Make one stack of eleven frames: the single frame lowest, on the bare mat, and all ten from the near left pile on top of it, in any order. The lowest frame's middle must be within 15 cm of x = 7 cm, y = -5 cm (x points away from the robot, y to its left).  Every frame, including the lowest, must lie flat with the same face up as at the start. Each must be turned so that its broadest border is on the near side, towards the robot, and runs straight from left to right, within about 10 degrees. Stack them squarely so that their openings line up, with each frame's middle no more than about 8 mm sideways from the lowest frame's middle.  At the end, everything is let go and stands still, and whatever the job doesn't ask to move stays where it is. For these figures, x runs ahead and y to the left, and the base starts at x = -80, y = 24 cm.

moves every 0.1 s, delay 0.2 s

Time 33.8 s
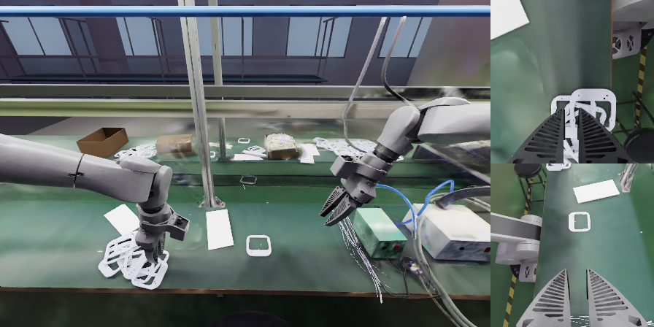C531 R563622365459591500499499600033e626528287 L426653352479598506487504401023e397518304 E500530

hold
hold
L500503500499500499500
L499505500
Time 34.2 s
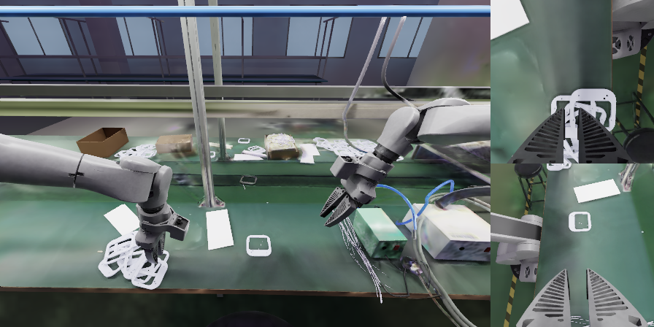C531 R563622365459591500499500600033e626528287 L426653352479598506487504401023e397518304 E500530

L498506500
L499507499
L499506499
L499505499
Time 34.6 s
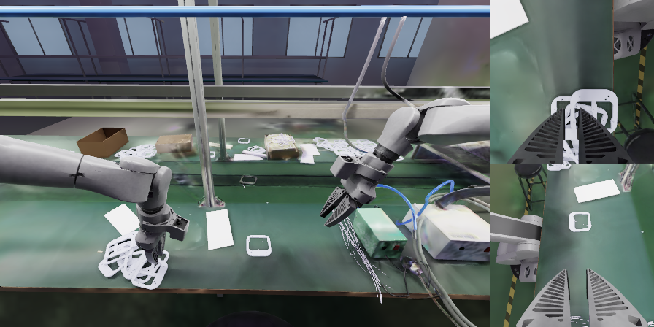C531 R563622365459591500499500600033e626528287 L426655352480598506487503401023e397519304 E500530

L500505500
L500504500
L500503499
L500503499
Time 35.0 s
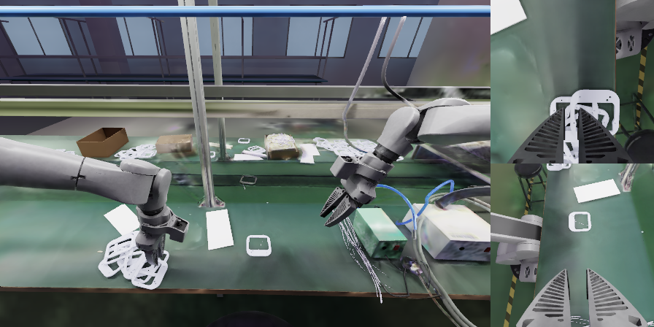C531 R563622365459591500499500600033e626528287 L426656352480598506487503401023e397520305 E500530

L500502499500499499477
L500501499500499499477
L499501499500500500495
L500501499499500500495
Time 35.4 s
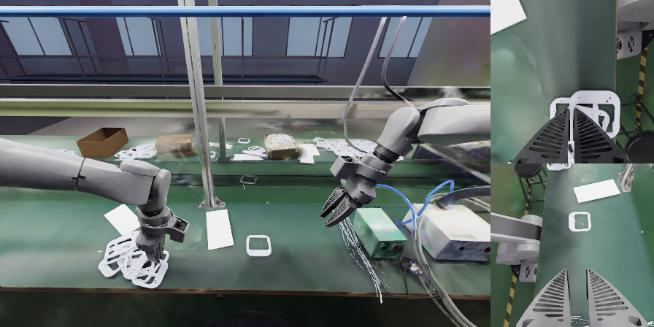C531 R563622365459591500499500600033e626528287 L426657352480598506487503401006e397520305 E500530

L500501499499500500495
L500497499
L500492499
L500484500
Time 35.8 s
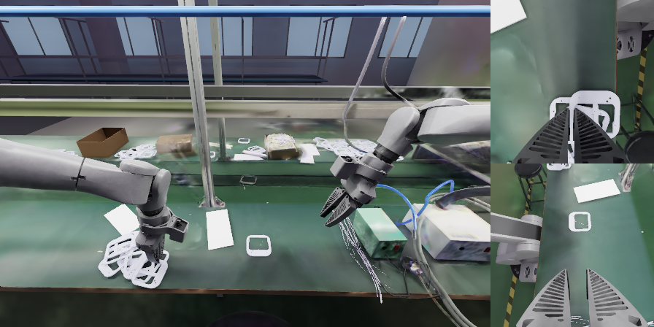C531 R563622365459591500499500600033e626528287 L426657352480598505487503401007e397520304 E500530

L499479502500500498495
L499473504499500494495
L499468504499500490495
L498479504500499494495
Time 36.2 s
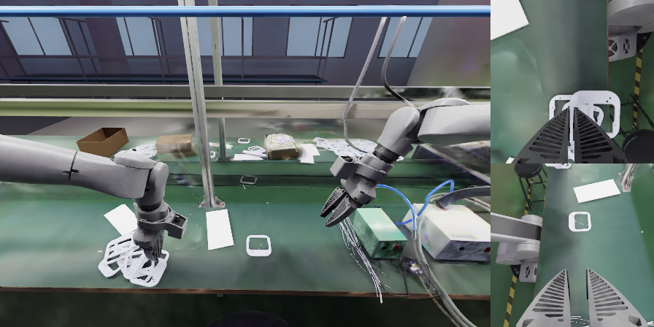C531 R563622365459591500499500600033e626528287 L426651351483598503487501401007e395517302 E500530

L498491503
L500498501
L500498501
L499498501
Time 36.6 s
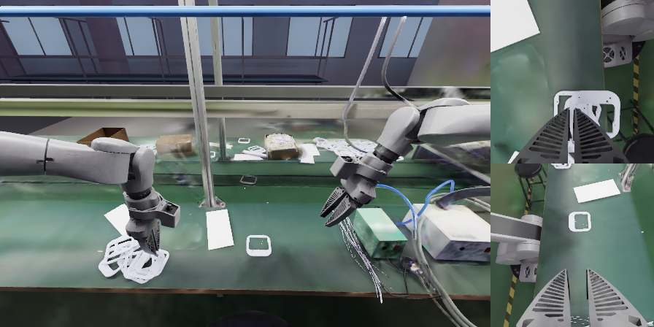C531 R563622365459591500499500600033e626528287 L426645352490599503488502401007e390514296 E500530

L499498501
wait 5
L515501503499505499495
L530502505499509499495
L525504502499508500495
L525505502499507500495
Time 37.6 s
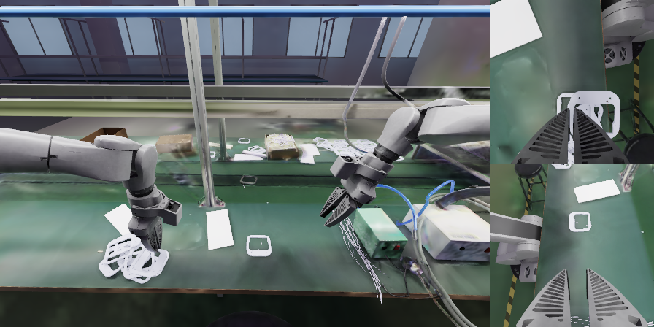C531 R563622365459591500499500600033e626528287 L429644353490599503484502401007e392513298 E500530

L532504504499508499495
L536505504499508499495
L536506504498508500495e526497523
L537506504498509500495e528497523
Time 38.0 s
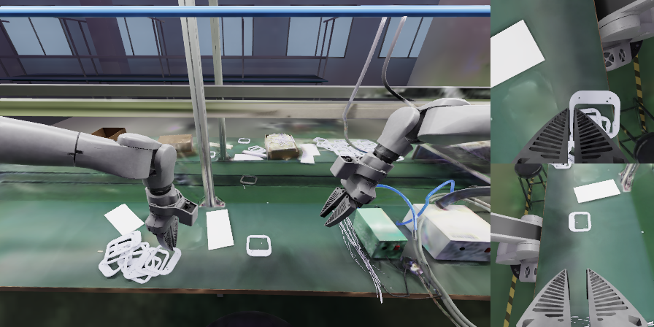C531 R563622365459591500499500600033e626528287 L441645355491600503475501403007e398513304 E500530

L536504507500509499495
L536504506500509499495
L537505504499509500495
L537505503498509500495
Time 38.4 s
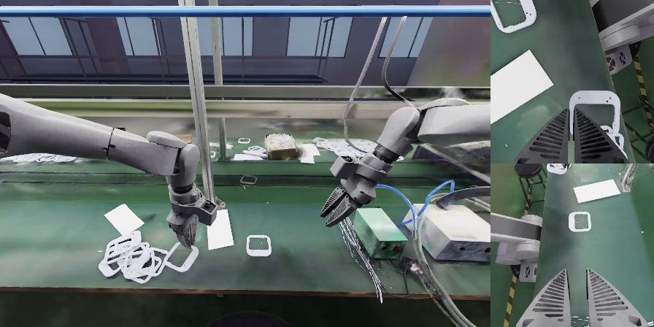C531 R563622365459591500499500600033e626528287 L454646358492600503465500406007e408513312 E500530

L536506502498509499495
L537506502498509499495
L536505502498508500495e531500513
L536505502499508500495e533499512
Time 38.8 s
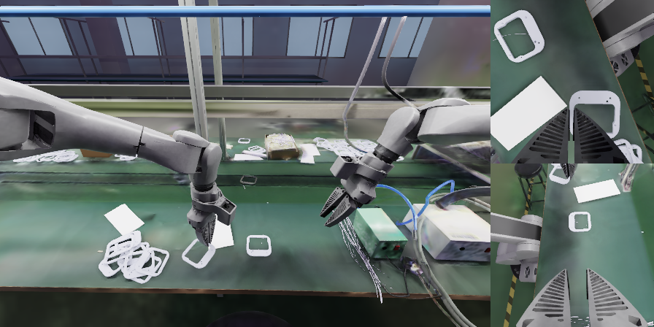C531 R563622365459591500499500600033e626528287 L468647361493600503454499411007e418514318 E500530

L538504506500509499495
L536503506500509499495
L536505503499509499495
L537505504499509499495
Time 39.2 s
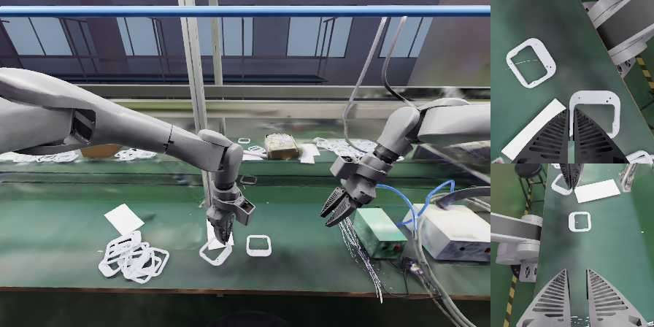C531 R563622365459591500499500600033e626528287 L482648364494600502445498416007e430514323 E500530

L535505504499509500495e534503505
L536506504499509500495e536502503
L539504505500509499495
L537503504500509499495
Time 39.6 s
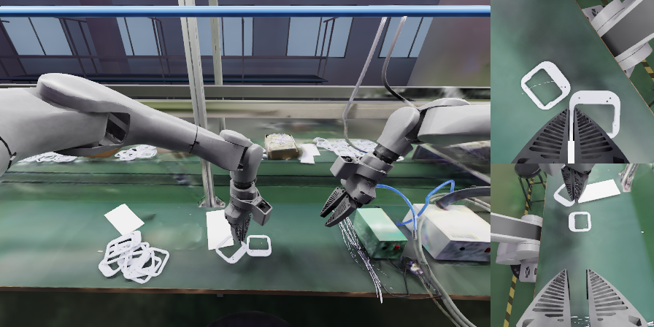C531 R563622365459591500499500600033e626528287 L496649366495600501437498423007e442516325 E500530

L532505502499510500495
L527505502499511500495
L523504501499510499495
L514503500499506499495e518498497
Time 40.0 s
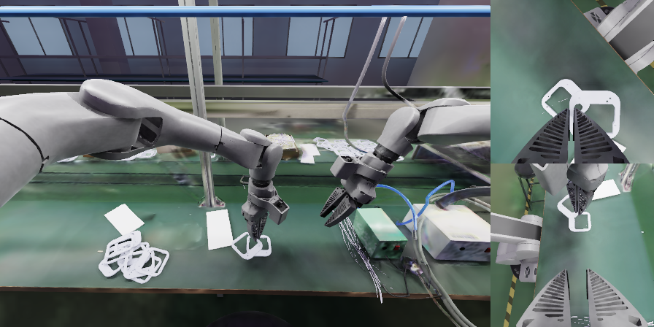C531 R563622365459591500499500600033e626528287 L509649369496600501428498431007e453518326 E500530

L508503500499511499495e514495497
L510499503500518498495
L509499502500520498495
L508501502500520499495
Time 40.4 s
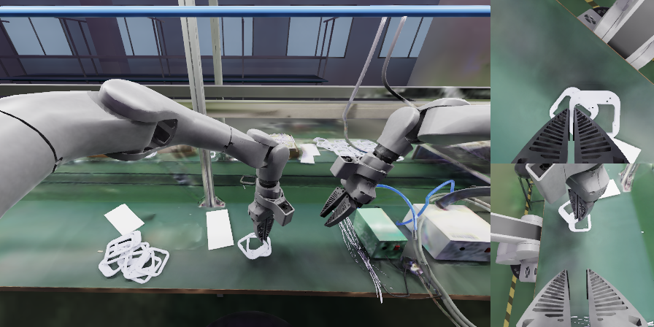C531 R563622365459591500499500600033e626528287 L514651369497600500419498442007e460519325 E500530

L508502501500520499495
L507503499499520498495
L504503498499512499495
L503504498499511499495e511500497
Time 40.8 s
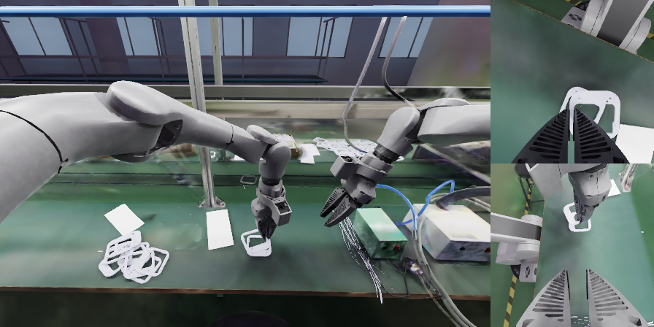C531 R563622365459591500499500600033e626528287 L517650370499600500406500466007e462519324 E500530

L505504499500514499495e513501497
L508499500500513498495
L506500500500513499495
L505502499500514499495
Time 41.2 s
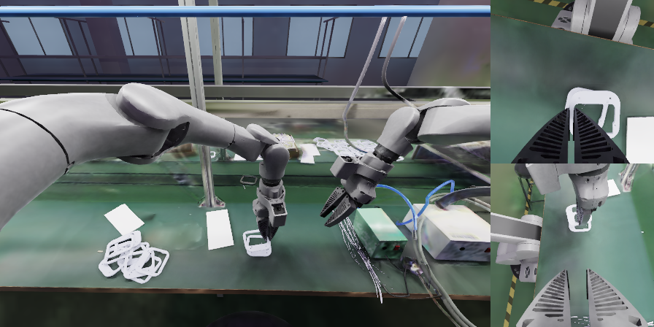C531 R563622365459591500499500600033e626528287 L519651370501600500402501483007e466520324 E500530

L506503497500513499495
L503503497499508499495
L501503497499503500495
L500503498
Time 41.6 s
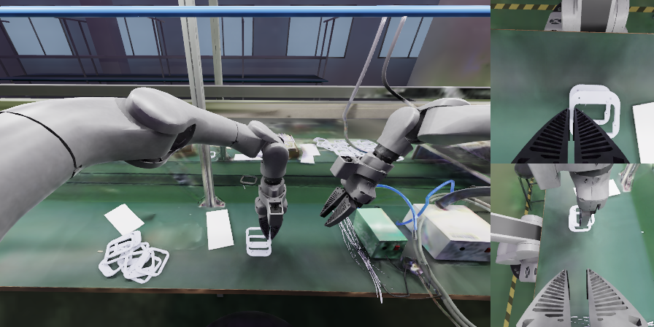C531 R563622365459591500499500600033e626528287 L521650371503600500400503499007e469522323 E500530

L500502498
L500502498
L500502497
L499502498
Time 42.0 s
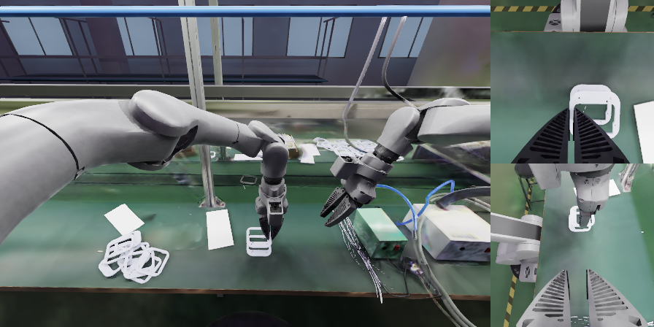C531 R563622365459591500499500600033e626528287 L521650371503600499400503500007e470523323 E500530

hold
hold
hold
hold
